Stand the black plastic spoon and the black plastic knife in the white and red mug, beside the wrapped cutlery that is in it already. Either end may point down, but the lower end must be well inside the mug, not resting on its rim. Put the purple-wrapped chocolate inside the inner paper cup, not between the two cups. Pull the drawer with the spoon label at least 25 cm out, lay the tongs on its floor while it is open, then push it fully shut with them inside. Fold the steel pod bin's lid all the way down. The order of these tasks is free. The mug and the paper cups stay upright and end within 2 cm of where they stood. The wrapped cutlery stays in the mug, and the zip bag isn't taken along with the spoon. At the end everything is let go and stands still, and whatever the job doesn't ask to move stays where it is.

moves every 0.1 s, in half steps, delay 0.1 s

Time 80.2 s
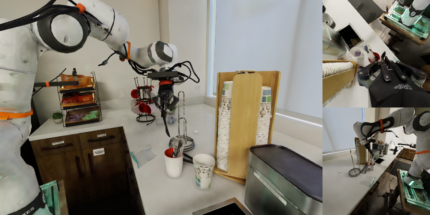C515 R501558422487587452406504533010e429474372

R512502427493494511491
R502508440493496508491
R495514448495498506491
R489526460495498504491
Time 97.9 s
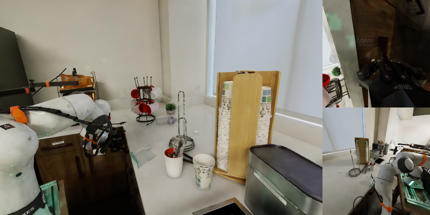C515 R421659532574562525441579480015e412548425

R498502514
R498502514
R498502514
R498502514
R498502514
R498502514
R498502514
R498502514
R498502514
R498502514
R498502514
R488500504
R477500493
R448500482
R419500471
R411500468
R394500461
R384500458
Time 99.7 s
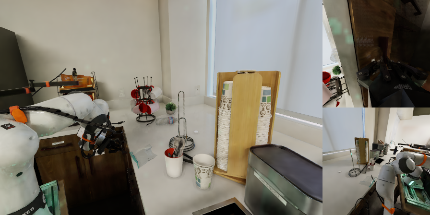C515 R416659530575561526442579480015e410548426

R388500460e446476512
R387500459e443478511
R387500459
R395500463
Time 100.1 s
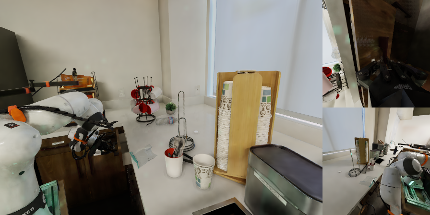C515 R402659525575561526443579480015e404546427

R395500463
R395500463
R399500465
R395500463
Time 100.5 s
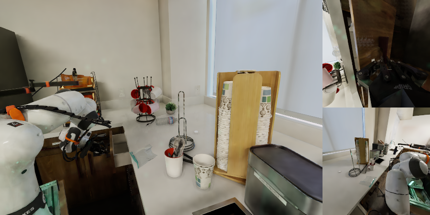C515 R390659521575561526443579480015e398545428

R389500462
R395500463
R392500462
R395500463e432500500
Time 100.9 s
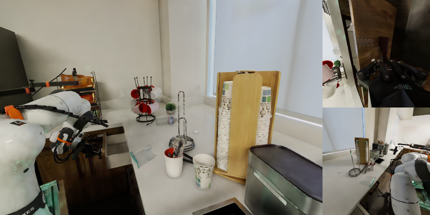C515 R377659517575561527443579480015e392545428

R405500465e433500499
R419500471
R433500476
R447500481
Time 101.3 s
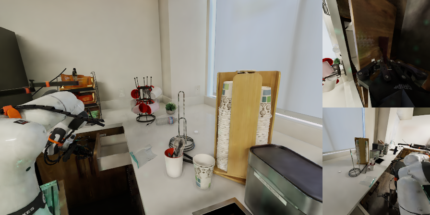C515 R365659513574561528442579479015e386545428

R458500485496506501490
R465500487497506500490
R467500487497506500490
R467500487497506500490e458500495
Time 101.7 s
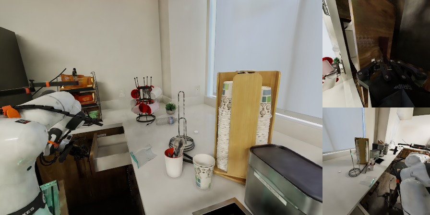C515 R360659511574562528442579479015e382545428

R466500486497506500490e455498494
R463500485497506500490
R465500487
R470500488
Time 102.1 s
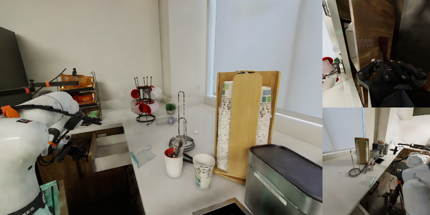C515 R358659510574561527442579479015e380545428

R477500490
R481500492498504501520
R485500494498504501520
R485500494498504501520
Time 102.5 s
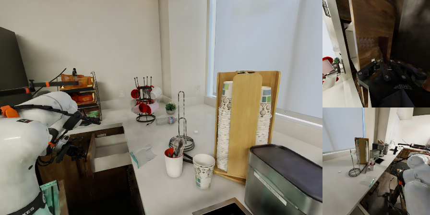C515 R357659509574562527442579479020e378545428

R488496501500502500510
R495494506
R503496508
R508496507
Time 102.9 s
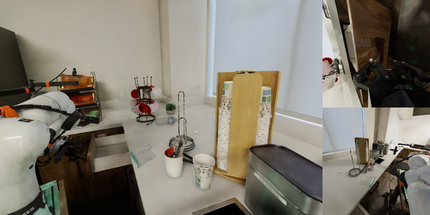C515 R354659508574562525442579480035e376546427

R508498504
R503500500
hold
R499504498
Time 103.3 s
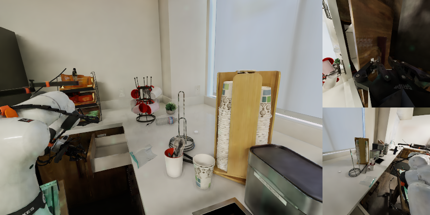C515 R355658509575561525442579481035e376545427

hold
hold
hold
hold
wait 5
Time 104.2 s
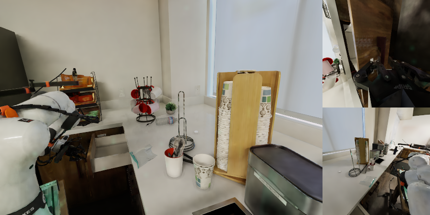C515 R355659509574562525441579480035e376545427

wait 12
R485484494
R469468489498500501500
R470450488494500515500
R481434489490500526500
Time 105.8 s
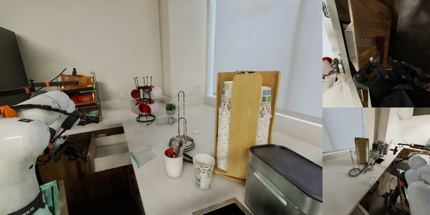C515 R352658509573563526440577479035e377544427

R500424490485502537500
R512420493483502544500
R521422491481502548500
R519424488481500550500
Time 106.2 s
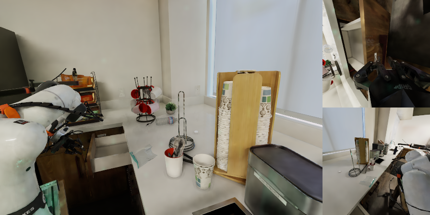C515 R350647510561577521427564475035e387534428

R521434484483500546500
R522440480485500542500
R543452477487500535500
R560462476489498529500
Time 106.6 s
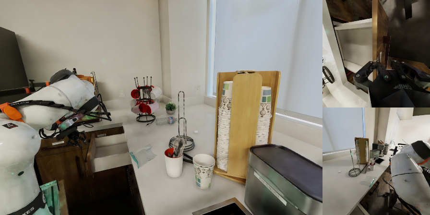C515 R354636510540590514414543471035e406525425

R557474479492498522500
R567480478494500515500
R572484479494500512500
R574484481495500509500
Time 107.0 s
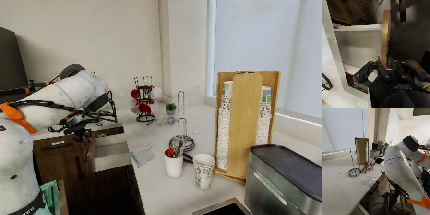C515 R364632507530595511411532468035e420520420

R582482482496500508500
R586480484496500508500
R585480485496500508500
R586478486496498508500
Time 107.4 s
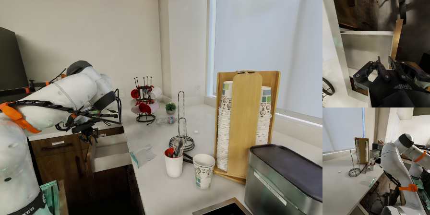C515 R377630505526596509410528467035e429517414

R587478488497498510500
R584478488497500510500
R585478485497500510500
R586476484498498507500
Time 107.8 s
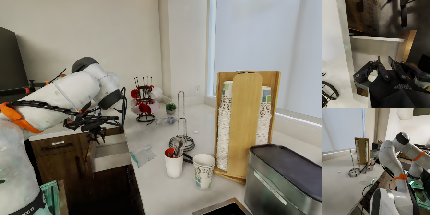C515 R391628502523597508410524465035e438515407

R580476486498498507500
R581474483498498507500
R582472482498498507500
R579470481496498505500
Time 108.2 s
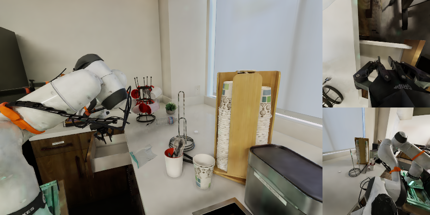C515 R404625499520598507410521462035e445513399

R582468479496496505500
R581468477496494505500
R578468477496494505500
R579466474496494505500
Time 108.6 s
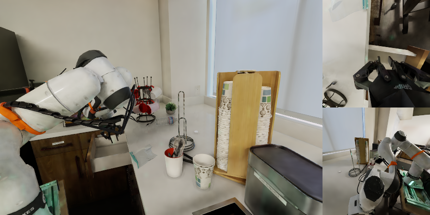C515 R417622495517598505411518459035e451510391

R580464473496494505500
R576464474498494504500
R578462470498494504500
R578462467497492502500
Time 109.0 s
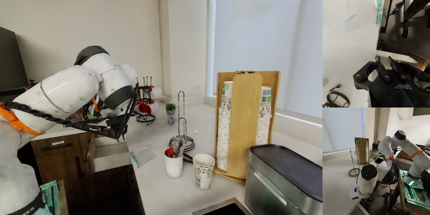C515 R429619490516599504412515455035e455508383

R577462468497492502500
R578460467497492502506e516484442
R580460466497492502506e514484443
R579460464495492504500
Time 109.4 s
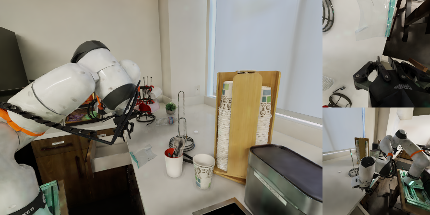C515 R440614484514599503415514450039e458506374

R581460460494492502500
R583460461493492501500
R580460463493492501500
R582458462493492501500
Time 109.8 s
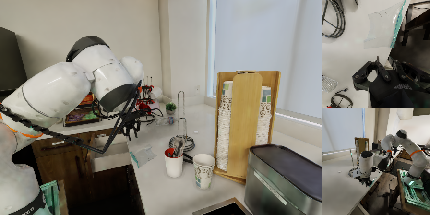C515 R452610478513599502418512444041e460504365

R583458461493492501500
R582458462493492501500
R583458461493492501500
R586458461493492501500
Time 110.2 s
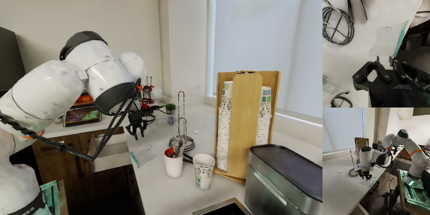C515 R463606471513599500421510439041e461503358

R586458464493494501500
R589460464493494501505
R591460464493494501505
R591460467493494501500
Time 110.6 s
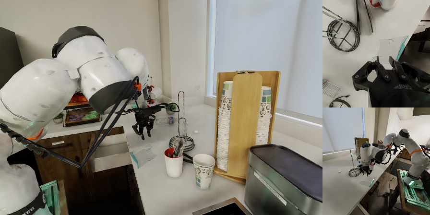C515 R474603464513599497425508434044e461501351

R593460466493494501500
R594460465493494501500e502504480
R590462466493494501500e502504483
R591464464493494501500
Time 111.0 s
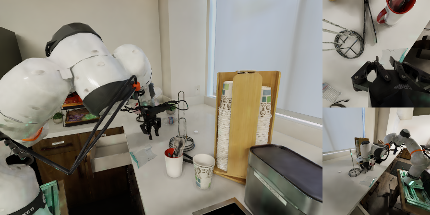C515 R486600457515599494429507430046e461501346

R593468463493494501500
R591470464492494499500
R593470463492494499500
R596472461492494499500
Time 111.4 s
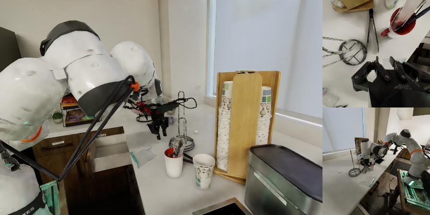C515 R498597450516598491433504426046e461500343

R596472461490494497500
R601478460490494497500
R605486459490494497500
R603492463492496496500
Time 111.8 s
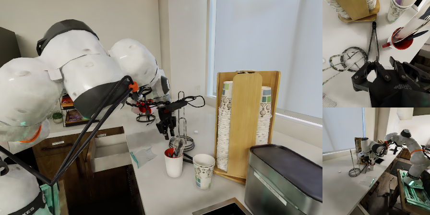C515 R509594443517598488437501423046e460501340

R606502463493498498505
R605510466496500498505
R601514470
R578514483
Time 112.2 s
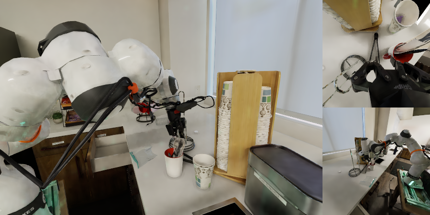C515 R521595436519597485439499421051e461501340

R568516493
R562520498501504502500
R560520499
R558520503
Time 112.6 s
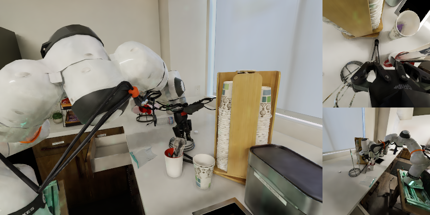C515 R528596432519597483439498421051e462503339

R553520507
R547518509
R546516510
R543516510
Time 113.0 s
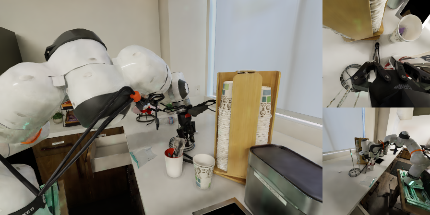C515 R532598430518597483439498421051e463505339

R545516508
R542514508
R539512511
R533512513
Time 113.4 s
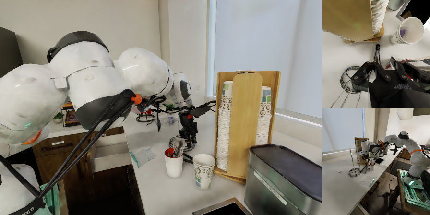C515 R534599429518597483439497421051e463506339

R529510515
R527510515
R527510515
R528508514
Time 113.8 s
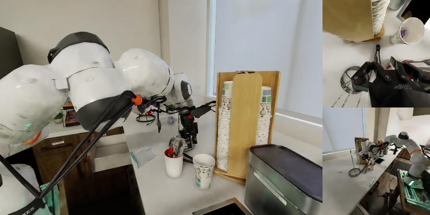C515 R535599429518597483439498421051e464507340

R525508513
R522504508
R514502505
R507498499
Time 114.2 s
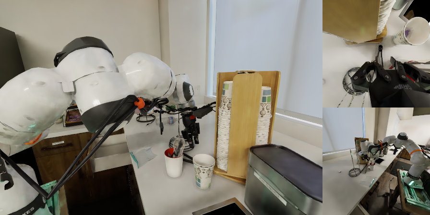C515 R537601431518597484438498421051e465509342

R502496496
R499496496
R496496495
R495496496
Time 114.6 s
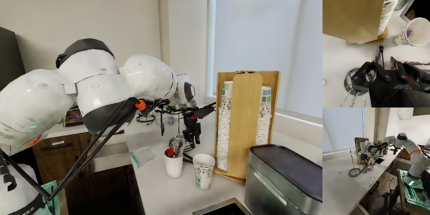C515 R538601431518597484438499422051e465510342

R495496496
R495496496
R495496496
R495496496
R495496496
R496496498
R496496498
R498498497
R498498497
R499498496
R499498496
R499500496
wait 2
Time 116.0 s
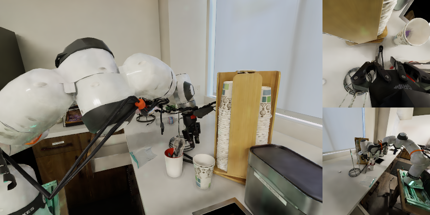C515 R538600431518597484438498421051e465509342

hold
hold
hold
hold
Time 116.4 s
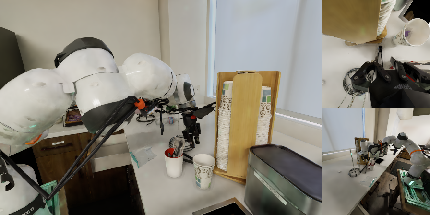C515 R538600430518597484438498422051e465509342

hold
R507512499499498498500
R512526496499494498500
R517540492499492496500
R521550491499490496500
R522556496502490496494
R518560501503492498494
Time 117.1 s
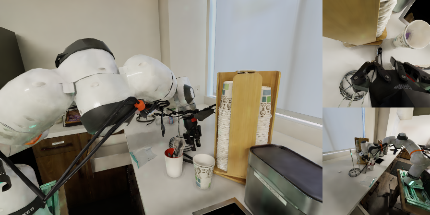C515 R539604428520596482440497420050e465510341

R513562507504492499500
R509564511504494499500
R508566514504494499500
R507566515
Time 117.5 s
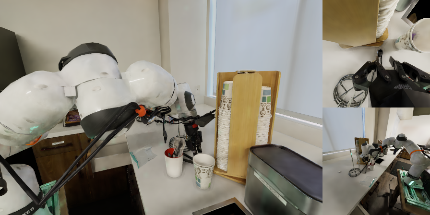C515 R541611426522596482441498419045e466512341

R506566518
R506566521
R504564522
R506562521
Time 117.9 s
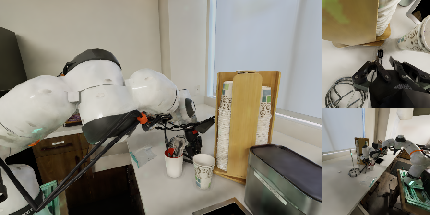C515 R540618426522596482443498418045e467515341

R507556522
R509548521
R508544519504502502460
R505544519504502502460
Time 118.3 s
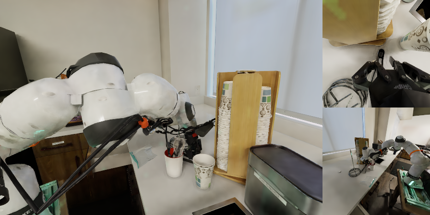C515 R541621426523596483443499418043e468517341

R505544516502504503460
R501546512501504504470
R499548508501504504480
R496548508502502506491
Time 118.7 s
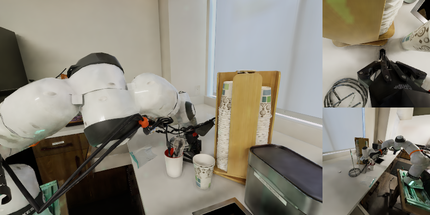C515 R542621427524596484443500418005e468517341

R496548508502502506500
R496548508502502506500
R496548508502502506500
R496548508502502506500
R496548508502502506500
R496548508502502506500
R496548508502502506500
R496534508502502506500
R496520508502502506500
R496484508502502506500
R496448508502502506500
R495448506502502506500
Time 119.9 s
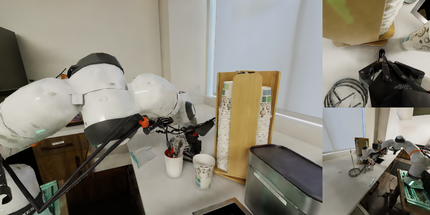C515 R542620427524596484443500418001e468517341

R496454505
R498468501
R497480500
R496484498
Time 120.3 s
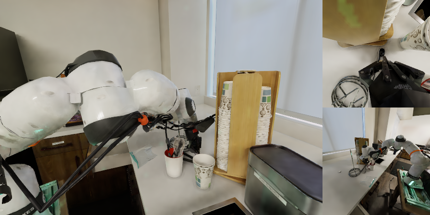C515 R542616428524596485442501418001e467516341

R496484498
R499484498
R500488500
R503492500
